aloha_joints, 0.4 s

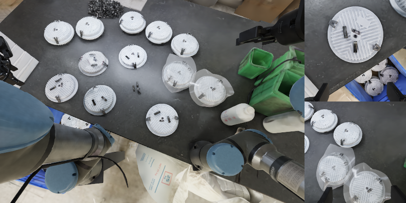R joints -74 -54 -112 -78 84 16, 370 -367 424, 48 0 -88, -2 -100 -1, 88. L joints -44 -89 -110 -70 91 105, 419 555 204, 0 0 -100, -86 -51 0, 87. Camera 74 -5 760, 32 -6 -95, -8 -100 4
[-0.763, -1.561, -1.912, -1.220, 1.588, 1.841, 0.99, -1.288, -0.938, -1.946, -1.364, 1.458, 0.273, 1.00]

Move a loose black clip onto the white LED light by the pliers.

done
